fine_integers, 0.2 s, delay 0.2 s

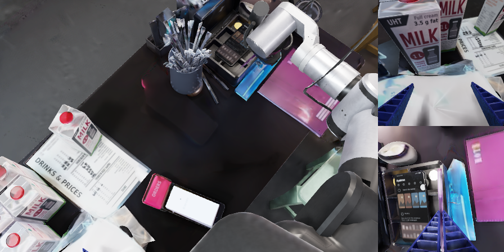R 389 -580 94, 20 -34 -92, -97 5 -23, 7. L 343 214 112, 79 -14 -59, -15 -99 3, 103. Camera 156 -31 1038, 22 -23 -95, -73 -69 0
38879,-57956,9385,20236,-22122,6064,663,34300,21368,11172,27151,-1878,13717,10340

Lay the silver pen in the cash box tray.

40582,-57904,7610,20966,-21657,6426,0,34300,21368,11172,27151,-1878,13717,10340
